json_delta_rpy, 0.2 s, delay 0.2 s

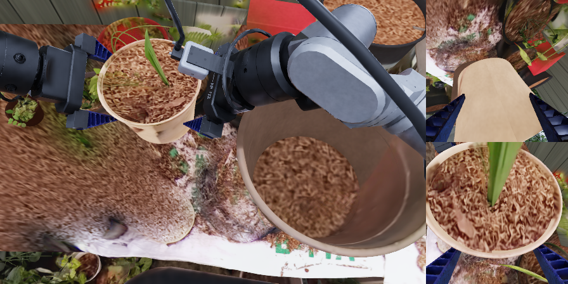R 461 66 345, 17 71 -68, 98 -7 17, 103. L 464 219 333, 33 -58 -74, 93 6 36, 103. Camera 143 -15 812, 44 6 -90, 13 -99 0

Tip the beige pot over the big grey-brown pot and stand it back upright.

{"right": {"position": {"x": 6.8, "y": -32.4, "z": 31.0}, "rotation": {"roll": -0.1, "pitch": -1.2, "yaw": 0.3}}, "left": {"position": {"x": 5.8, "y": -33.0, "z": 32.0}, "rotation": {"roll": 0.3, "pitch": -0.9, "yaw": 0.1}}}
